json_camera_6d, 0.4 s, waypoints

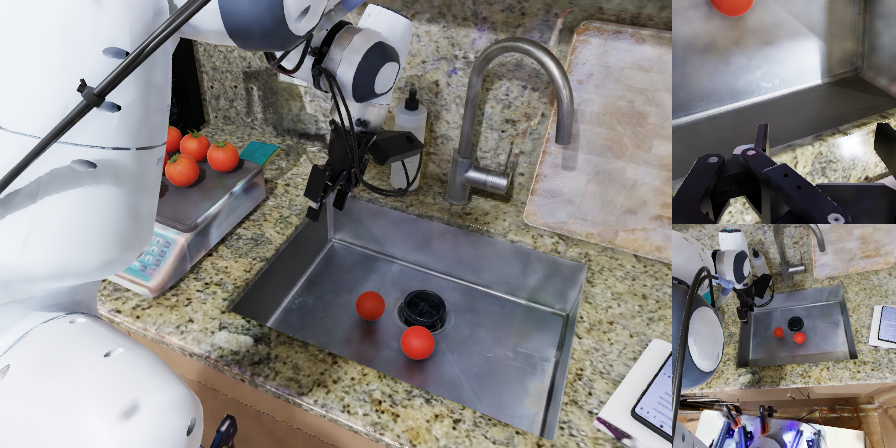R -18 -21 958, -29 84 45, -54 25 -81, 77. Camera 825, 0 -77 -63
{"arm": {"position": [-0.018, -0.021, 0.958], "rotation": [0.791, 0.477, -0.382, -0.538, 0.248, -0.806], "gripper": 0.077}}

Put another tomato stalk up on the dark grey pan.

{"arm": {"position": [0.057, 0.060, 0.949], "rotation": [0.514, 0.201, -0.834, -0.854, 0.213, -0.475], "gripper": 0.077}}
